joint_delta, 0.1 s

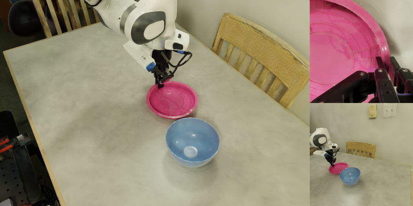R joints 5 45 4 -98 -6 141 10, 656 96 32, -1 -1 -100, 0 100 -1, 12. Camera 278 -486 677, 36 58 -73, 85 -53 0

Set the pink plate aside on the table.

R501521502521502510500530
